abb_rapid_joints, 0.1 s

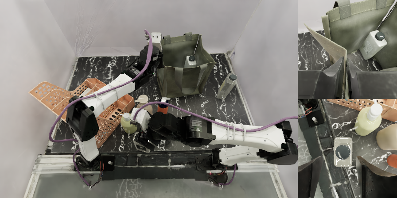R joints 80 73 70 -36 7 6, 74 47 232, 25 75 -61, 95 -31 0, 61. L joints -42 106 96 -5 -21 -16, 451 -35 289, 92 -33 -22, -30 -94 16, 3. Camera -125 10 846, 51 2 -86, 0 -100 -2
T_ROB_R: MoveAbsJ [80.5,72.8,70.3,-35.6,7.0,6.0], vmax, fine, tool0;
T_ROB_R: g_MoveTo 60.9;
T_ROB_L: MoveAbsJ [-41.9,105.9,96.1,-4.6,-21.4,-15.6], vmax, fine, tool0;
T_ROB_L: g_MoveTo 2.8;

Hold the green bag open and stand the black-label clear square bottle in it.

T_ROB_R: MoveAbsJ [80.8,73.1,70.8,-35.0,6.9,6.1], vmax, fine, tool0;
T_ROB_R: g_MoveTo 61.3;
T_ROB_L: g_MoveTo 0.0;
